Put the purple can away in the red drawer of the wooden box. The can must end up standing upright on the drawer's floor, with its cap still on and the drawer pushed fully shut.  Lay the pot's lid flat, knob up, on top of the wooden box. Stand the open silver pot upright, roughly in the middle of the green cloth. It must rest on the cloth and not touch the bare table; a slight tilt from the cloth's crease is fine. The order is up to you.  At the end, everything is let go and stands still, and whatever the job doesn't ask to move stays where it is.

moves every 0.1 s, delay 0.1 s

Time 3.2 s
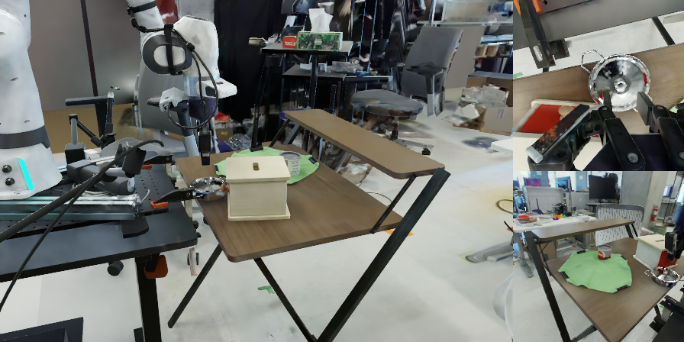C522 R464602502500600500483500599036e396446483

R506510505500503500500
R506510505501503500500
R506507505501503499500
R505504505
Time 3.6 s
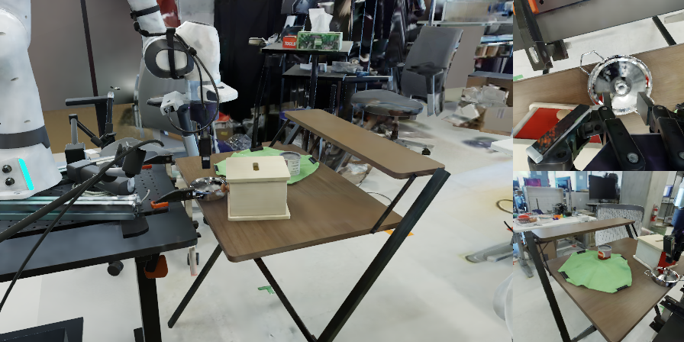C522 R464605502499600499485501599036e398448484

R505502505
R505500505
R505500505
R505500505
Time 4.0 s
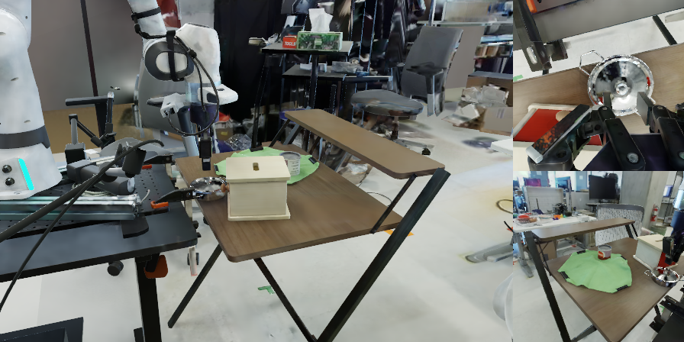C522 R464606502499600499485501599036e399448485

R504500504
R502500502
hold
hold
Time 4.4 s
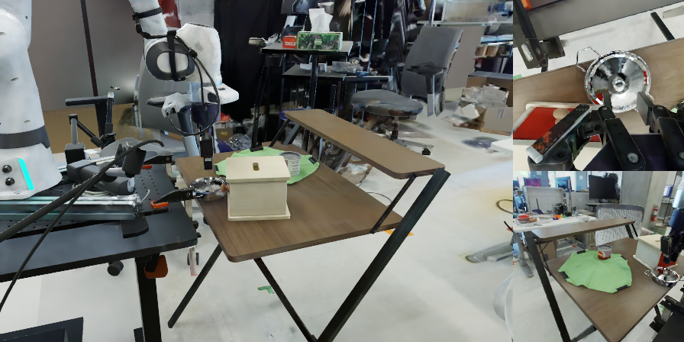C522 R465605503500600500486500599036e399448485

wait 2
R500503500
R500506500
R499509500
R499511500
R500511500
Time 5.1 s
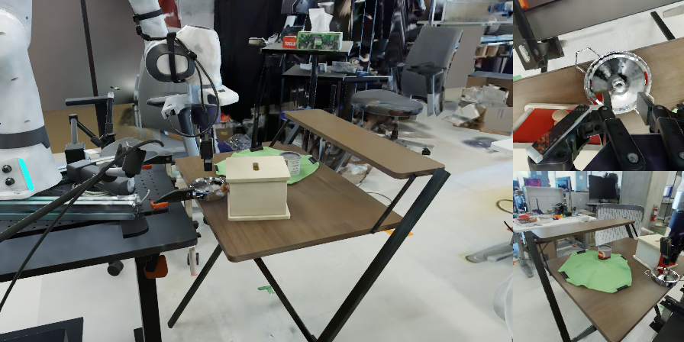C522 R465607503500600500487500599036e401449485

R500509499
R501509499
R501509499
R501509499
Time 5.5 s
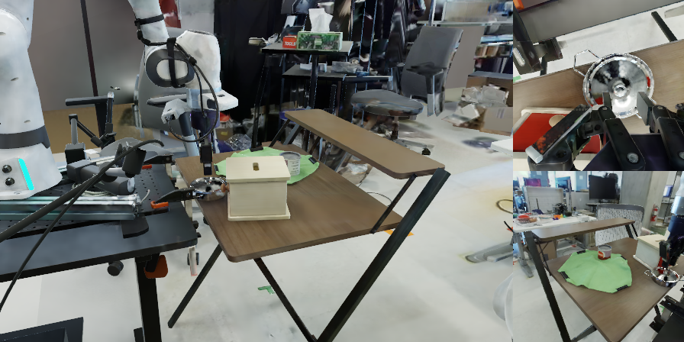C522 R465610503500600500487500599036e403451486

R500510499
R500510499
R501511499
R501511498
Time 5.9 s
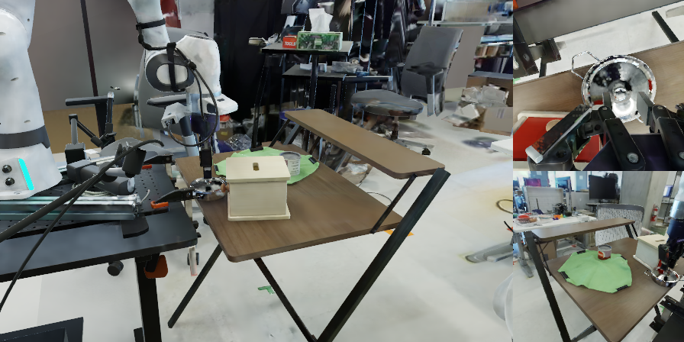C522 R464613504500600500487500599036e405452487

R501510498
R501510498
R501510498
R501510498
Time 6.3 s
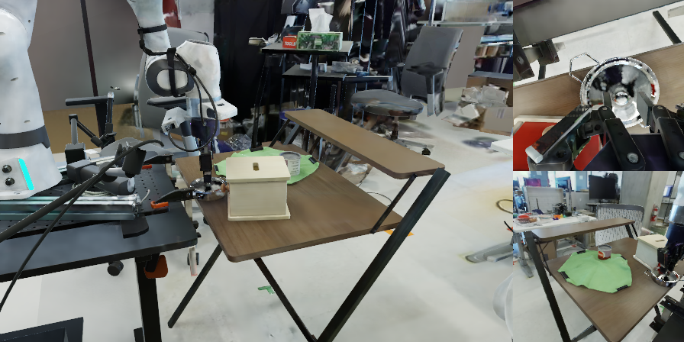C522 R464615504500600500488500599036e408454488

R501509498
R501506498
R502504498
R502501498
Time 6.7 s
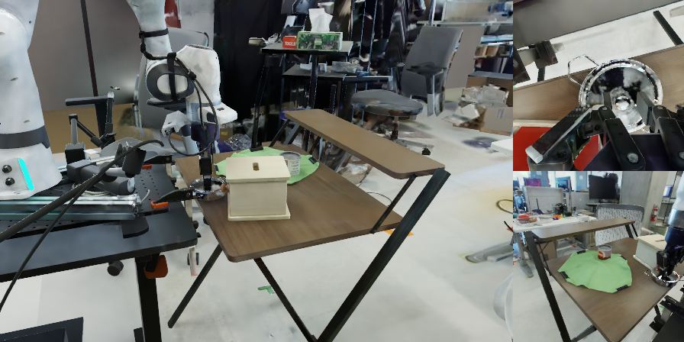C522 R464618504500600500488500599036e410456489

R502500498
R501500497
R500500497
R500500497
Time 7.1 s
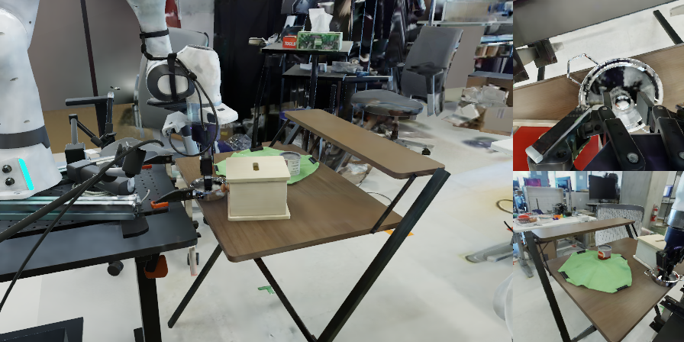C522 R464618504500600500488500599036e410456489

R500500498
hold
hold
hold
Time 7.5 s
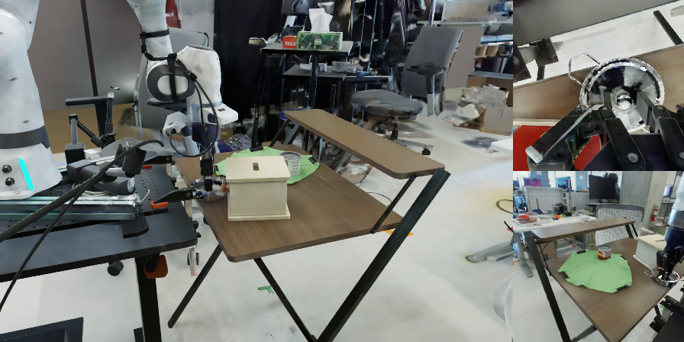C522 R465618503500600500487500599036e410456488

hold
hold
R499500500500500500464
R499500500500500500464
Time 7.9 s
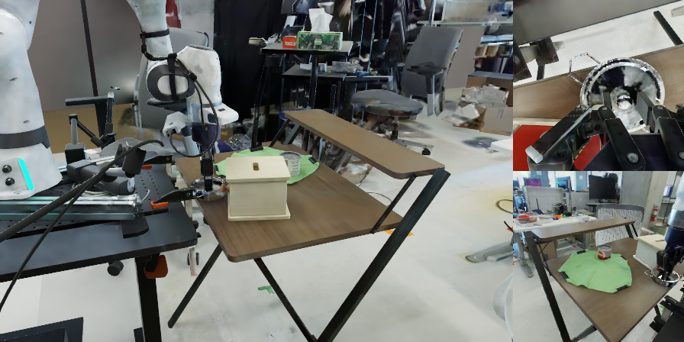C522 R465618503500600500486500599034e410456488

R499500500500500500466
R498501500499500501476
R498501500499500501483
R498501500499500501483
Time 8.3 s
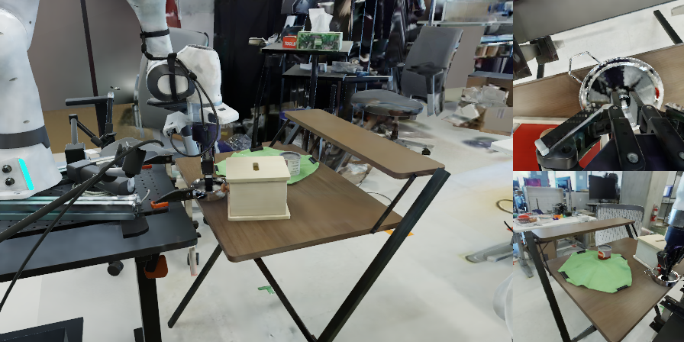C522 R465618503501600500486500599018e410456488

R498501500499500501483
R498501500
R498501500
R498501500
R498501499
R497493503
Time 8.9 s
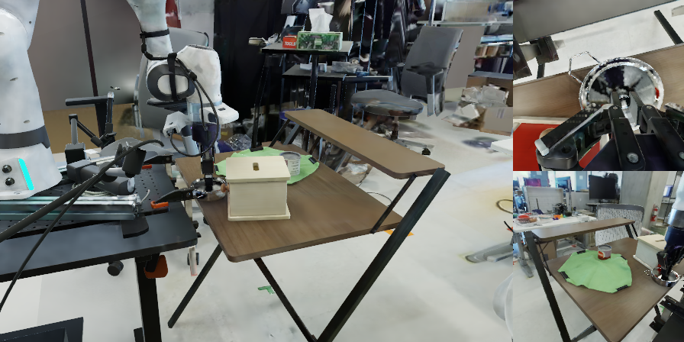C522 R465618503501600500486500599018e410456489

R496485506
R493468513
R493453519
R494434524
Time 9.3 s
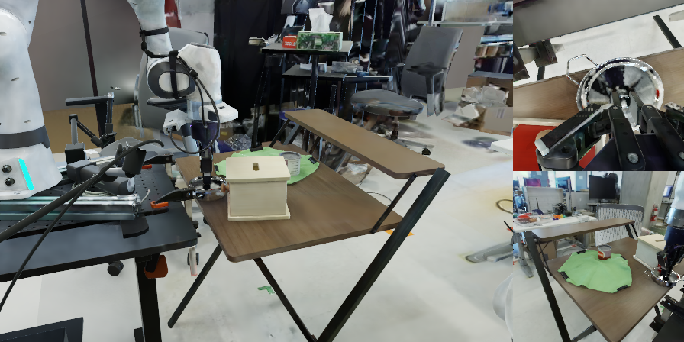C522 R463616505498600499485501599018e407454489

R494420525
R506418511501502497490
R518421497501503497490
R529443480501503497490
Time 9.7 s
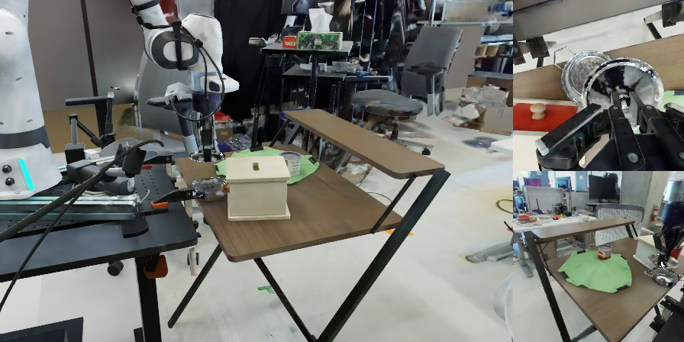C522 R464598513498600499485500599018e395447486

R537465470500504498490
R541483465
R533493472
R535498473
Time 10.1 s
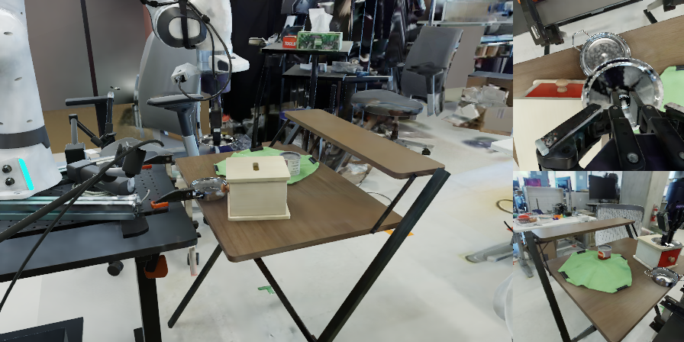C522 R472587506499600500489500599018e389444481

R537501474500500499490
R543501471
R536500476
R537500475500501500490
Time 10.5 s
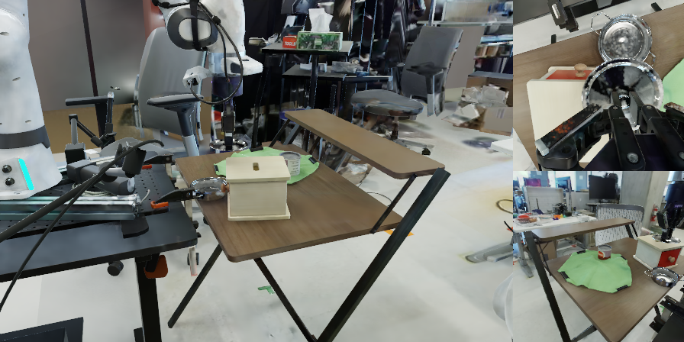C522 R481588498499600499490501600018e394446481

R537500476
R539500476
R535500479501501499490
R529505483
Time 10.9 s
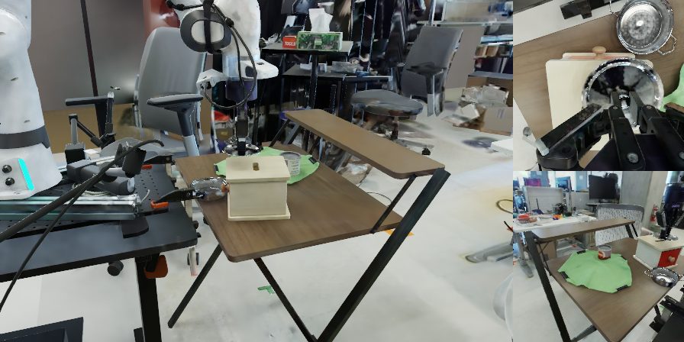C522 R489589491499600499491501600018e400448482

R523508487
R519510490
R518509492
R517507493
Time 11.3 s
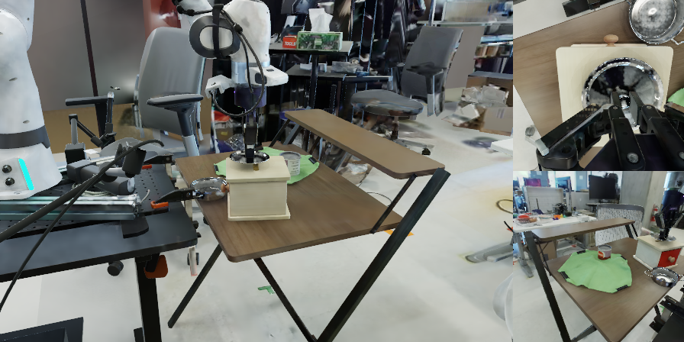C522 R493593487498600498492501600018e405451482

R516503494
R514502496502500497490
R512502497502500497490
R511504498502500497490
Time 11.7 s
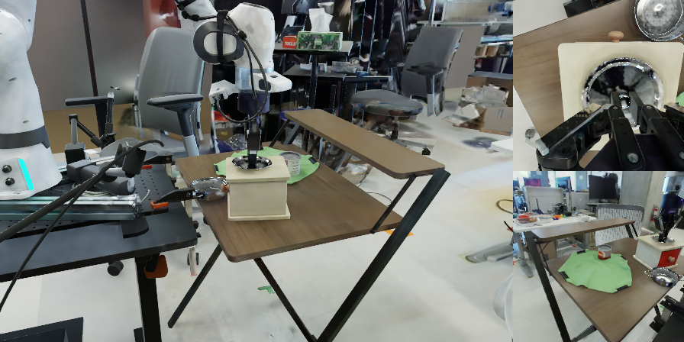C522 R494595486497600498492501600018e407453483

R511505499502500497490
R511503499502500497490
R512501499502499496490
R511499499502499496490
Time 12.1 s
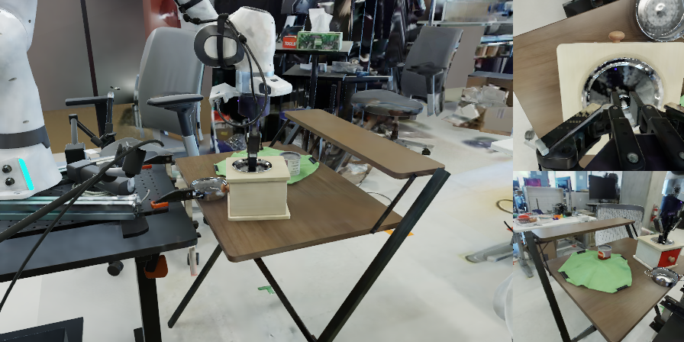C522 R495597486497600498493501600018e409454483

R511499499502499497490
R510499499502500497490
R510499499502500497490
R508499499
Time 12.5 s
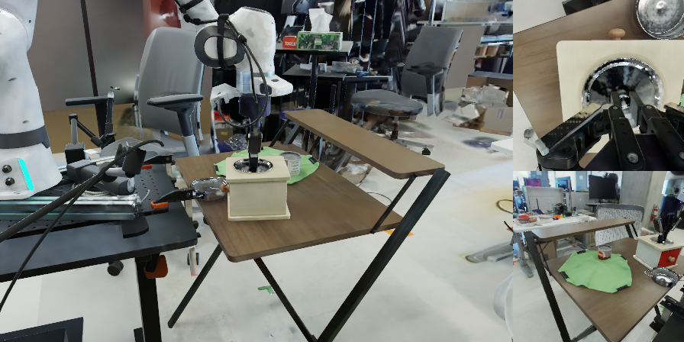C522 R495597486498600499492501600018e409454483

R506499499
R503498500
R501499501
hold
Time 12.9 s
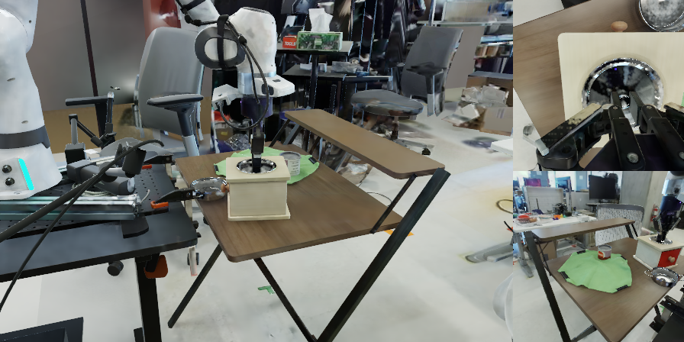C522 R497597485500600500492500600018e409454482

hold
hold
hold
hold
R500499500499500500519
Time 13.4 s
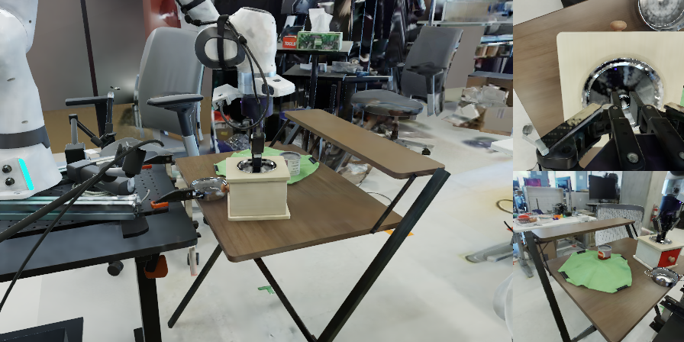C522 R497597485500600500492500600018e409454482

R500499500499500500519
R500499500499500500519
R499499500499500500511
hold
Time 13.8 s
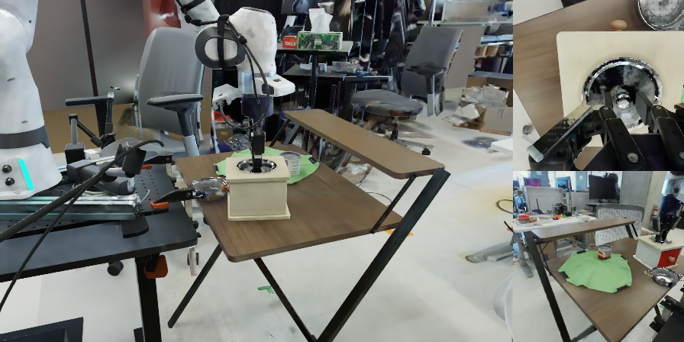C522 R497597485500600500492500600035e409454482

hold
hold
R499499498
R499499497
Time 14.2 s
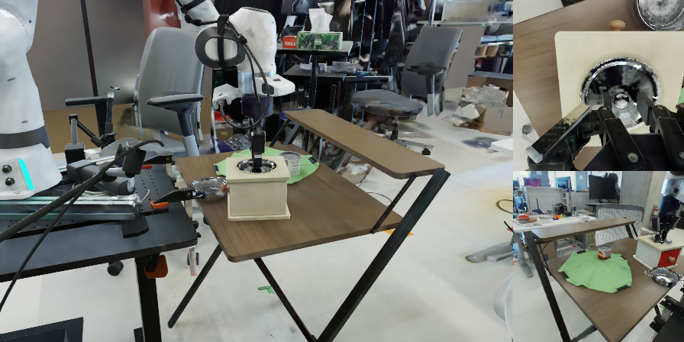C522 R497597486500600500492500600036e409454482

R499499498
hold
hold
R499491500
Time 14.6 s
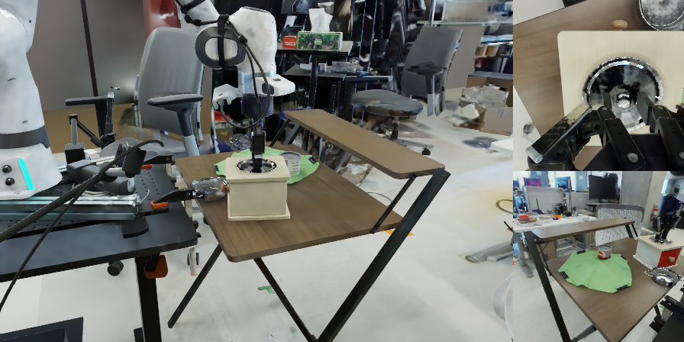C522 R498597485500600499492501600036e409454482

R499482500
R492468506501498500500
R484458511501495501500
R471467520501493501506
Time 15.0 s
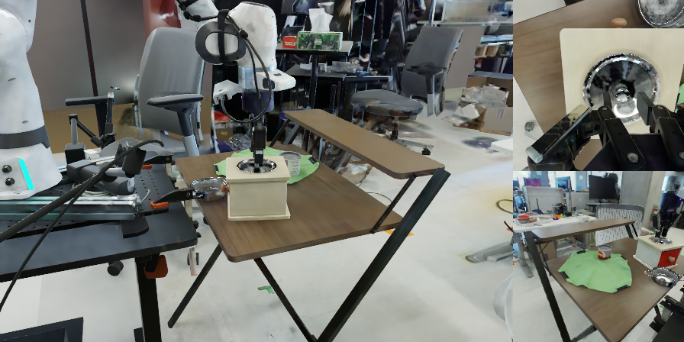C522 R498592486501600499490501599036e406452482

R460480526501492501506
R453494529500491502505
R461501522500494502500
R464505522501494501500
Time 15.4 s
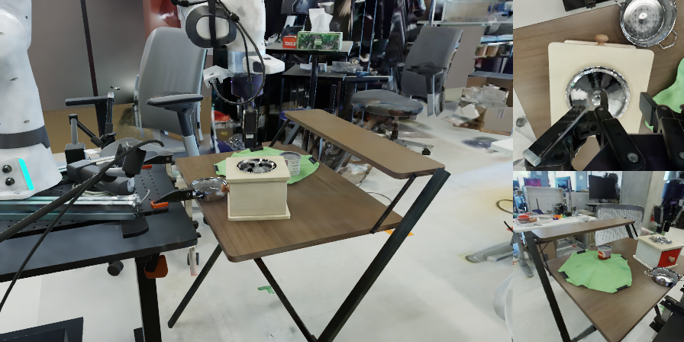C522 R490587493500600499483501599042e399448482

R465506523501493499500
R462508526501492499500
R469506521501494499500
R469508522501494499500
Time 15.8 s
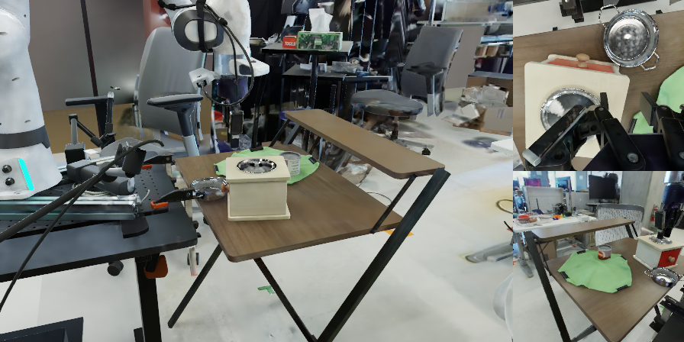C522 R481590500499600499476501597042e396446482

R468511521501493499500
R465514524501492499500
R464522524501492499500
R465527522501492499500
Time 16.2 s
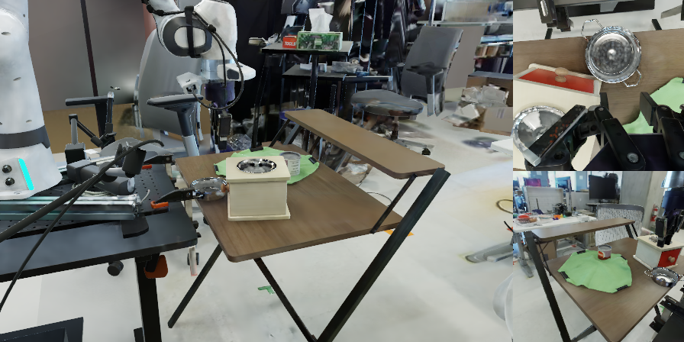C522 R472594507499600499469500595042e394446484

R474523515501494499500
R480531510501494499500
R484537507501493499500
R487545504500492499500
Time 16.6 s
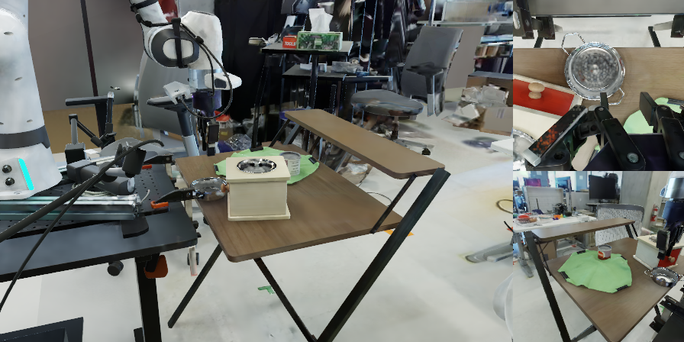C522 R464600513499600499463500593042e396447487

R489547502500491500500
R493541501500492500500
R496535500501493500500
R499529500501495500500
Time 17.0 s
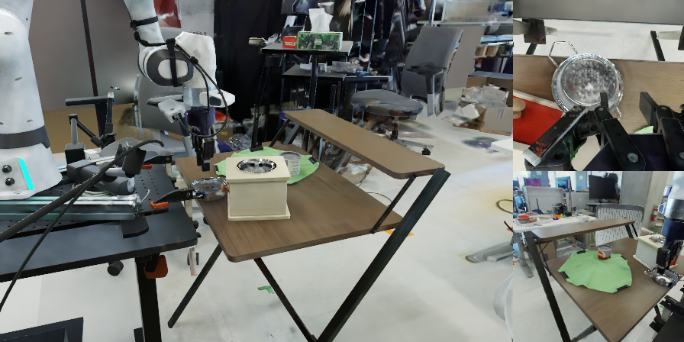C522 R460613513500600499458501591042e403452491

R501525500501496500500
R503521500501497500500
R504518500502497500500
R505514501502497500500
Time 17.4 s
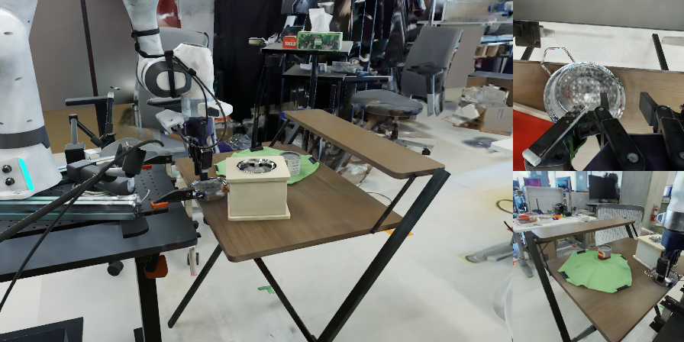C522 R459618513500600498456501590042e407455493

R504513500
R504513500
R503514501
R503514501
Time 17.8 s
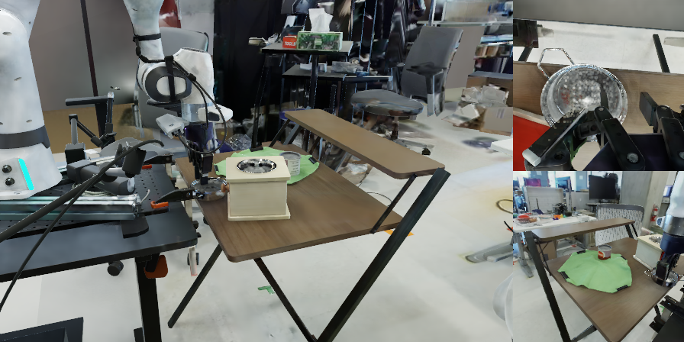C522 R459621513500600499456501590042e410457494

R503512501
R504509501
R504506501
R505505501
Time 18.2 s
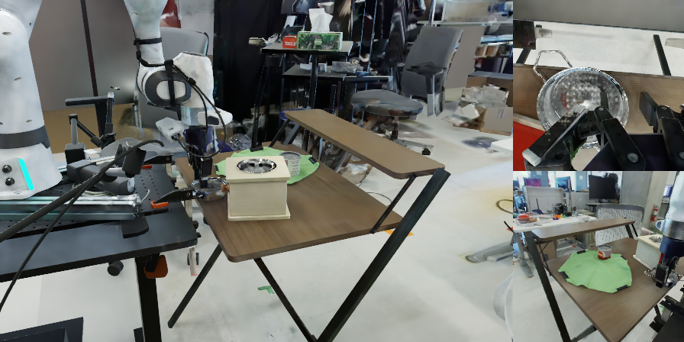C522 R458623513499600499455501590042e411459495

R504504501
R504504501
R503504500
R502503500
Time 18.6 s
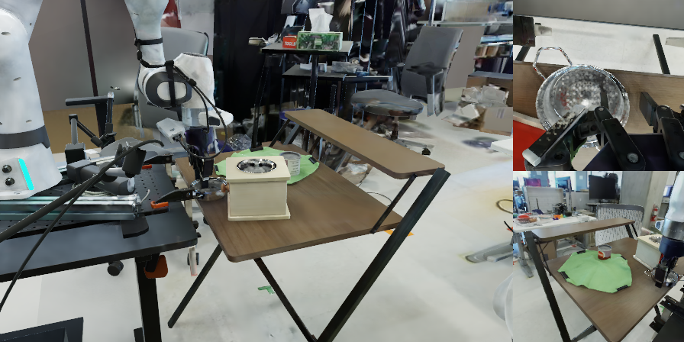C522 R459623513500600499454500589042e412459494

R501502501
hold
hold
hold
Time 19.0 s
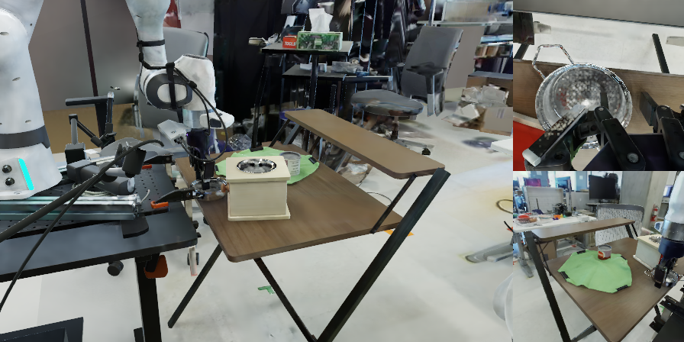C522 R460624513499600500454500589042e413460494

hold
hold
R500499499500501500460
R500499499500501500460
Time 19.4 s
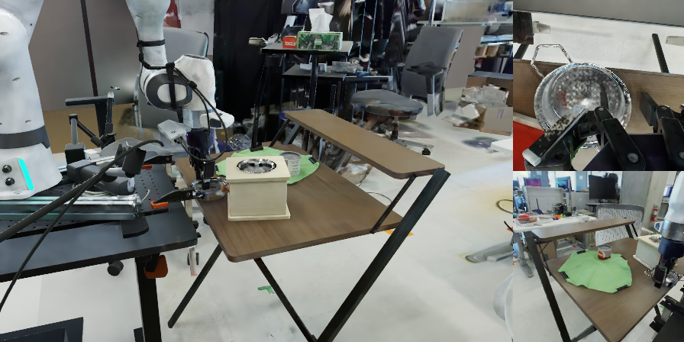C522 R459624513499600500454500589041e413460494

R500499499500500500461
R500499500500500500470
R500499500500500500480
R500499500499500500489
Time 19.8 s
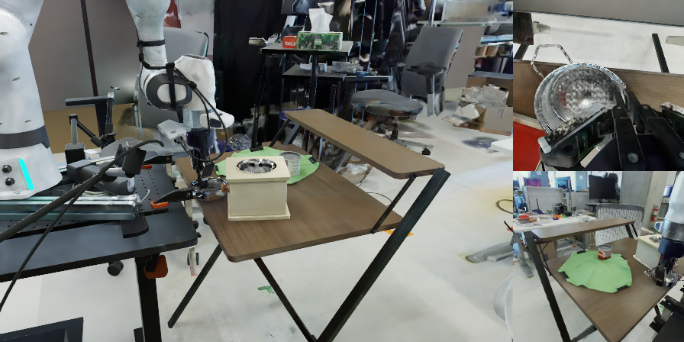C522 R460624513500600500454500589009e413460494

R499500499499500500493
R499500499499500500493
R499500499499500500493
hold
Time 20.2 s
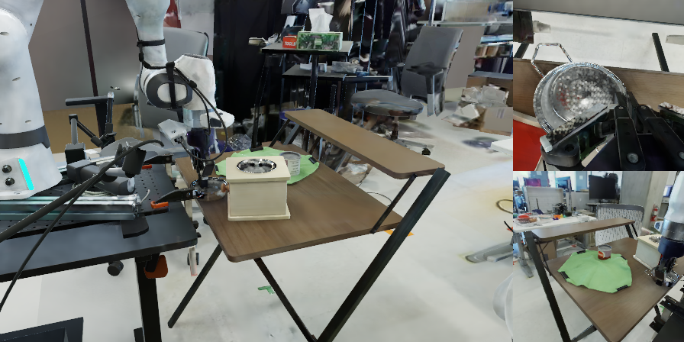C522 R460624513500600500454500589008e413460494

hold
hold
hold
R494492502
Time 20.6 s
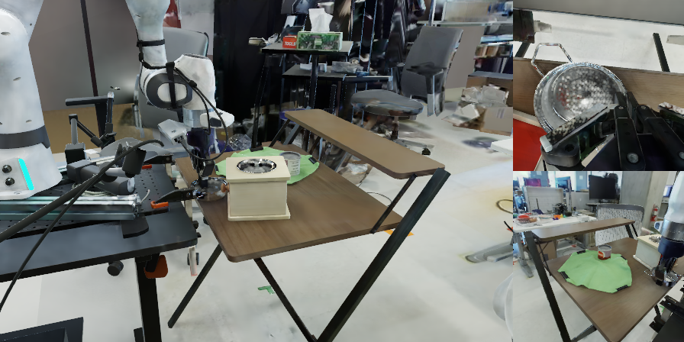C522 R460624513500600500454500589007e413460495

R490484506
R486470515
R483457524
R495459532
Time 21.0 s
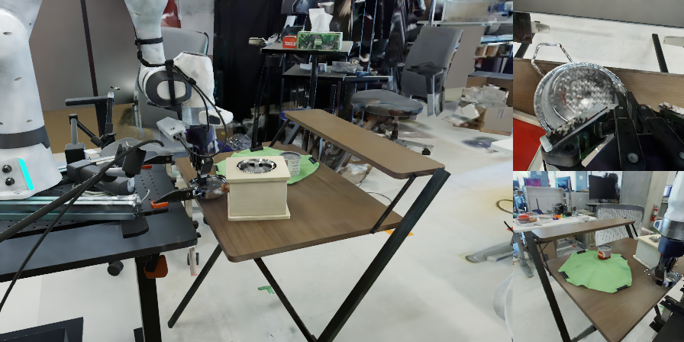C522 R458622515500600499454501589007e410458496

R507467536
R518478537
R519488526
R524495527
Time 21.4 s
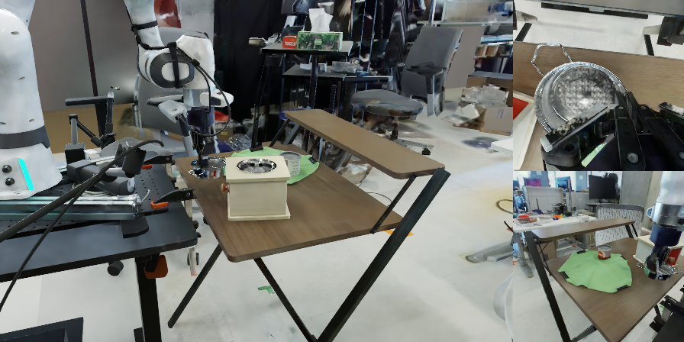C522 R460613526500600500453500588007e403454497

R528499529
R532502535
R528503530
R529504532
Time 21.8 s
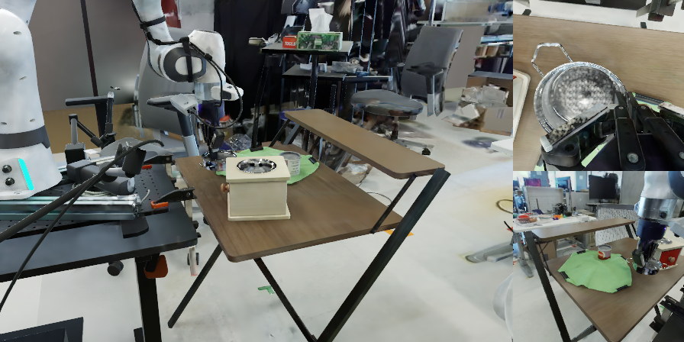C522 R467611534501600500454500589007e405455499

R530505533
R533504537
R528504531
R529504533
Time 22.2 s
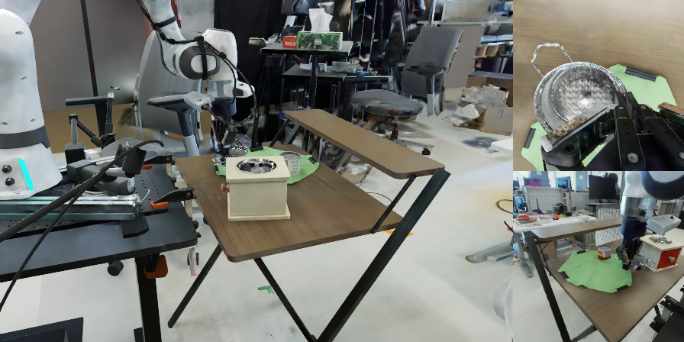C522 R474611543501600500454500589007e408459503

R530505534
R533504539
R528504532
R529505534
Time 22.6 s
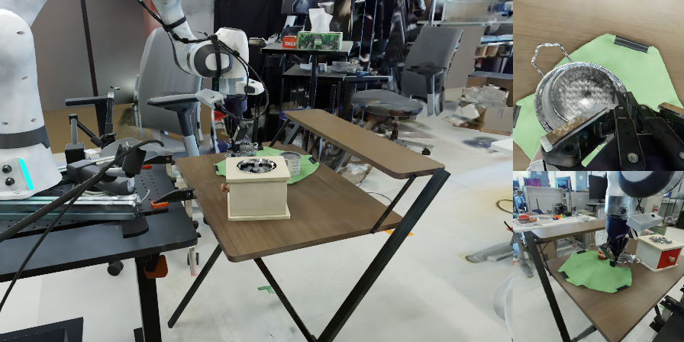C522 R482611552501600500454500589007e411464507

R530506535
R531506536
R528505532
R523512525
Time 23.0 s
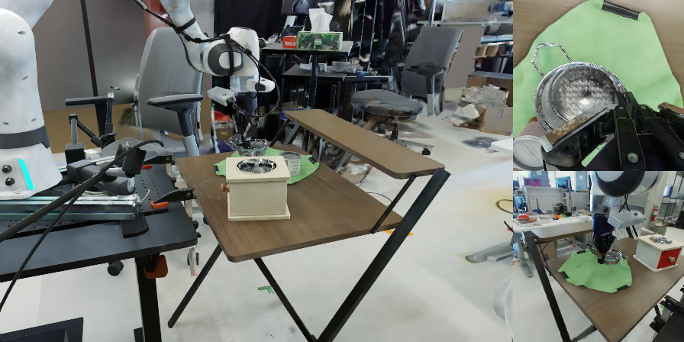C522 R489611561501600500453500588007e414470511

R519517518
R516520513
R513520511
R512517509
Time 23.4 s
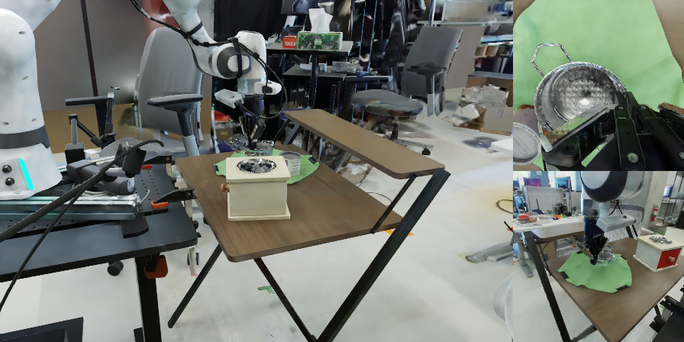C522 R494614565501600499453501588007e417475514

R510512508
R508510506
R507509504
R506510503
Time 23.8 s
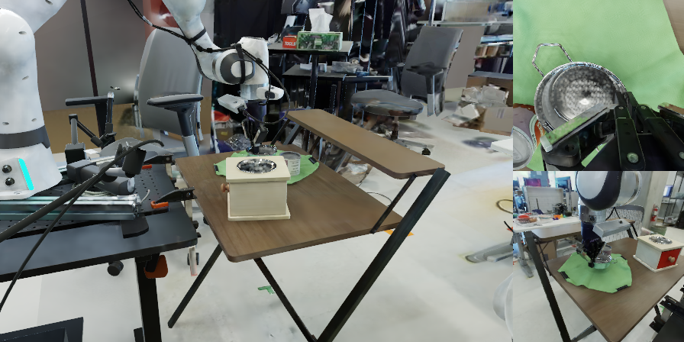C522 R496618567501600499453501588007e419479515

R505511502
R505509502
R505506502
R505503502
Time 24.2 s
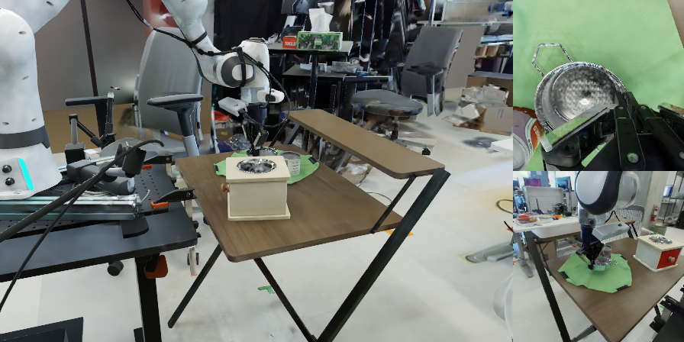C522 R496621567500600499453501588007e420481516

R505502502
R505501502
R504501502
R502502501
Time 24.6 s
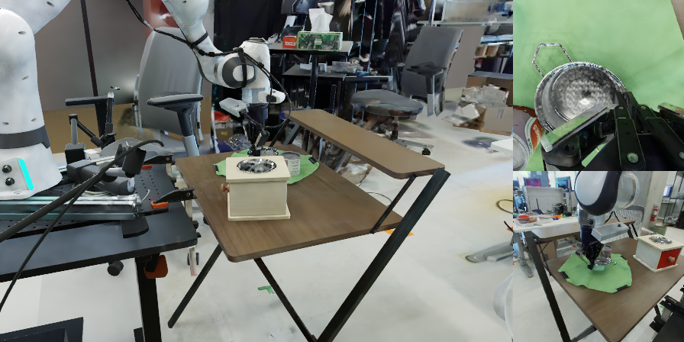C522 R497621567500600499454501589007e420482516

hold
hold
hold
hold
